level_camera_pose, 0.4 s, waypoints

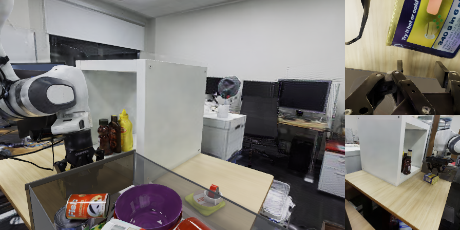R -241 333 507, 16 98 -14, 58 2 82, 50. Camera 373, 1 21 98, 100 -5 0
R440583377516598486558502582050

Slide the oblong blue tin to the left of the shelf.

R429586386508600495558500582050
